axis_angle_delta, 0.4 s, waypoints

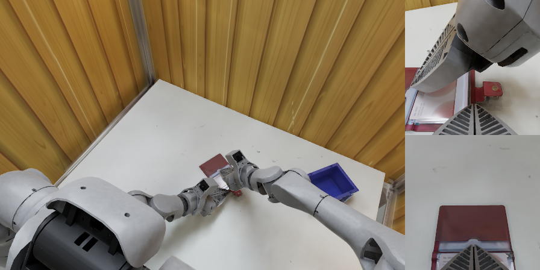R 466 30 27, 27 56 -79, 90 -43 1, 0. L 398 -17 19, 69 -32 -65, -42 -91 0, 0. Camera -6 -150 974, 50 29 -81, 50 -87 0

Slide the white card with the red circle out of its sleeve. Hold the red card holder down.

right position: 0.3 0.4 0.4; rotation: -0.26 0.61 -0.75 0.5
left position: 0.0 0.0 0.0
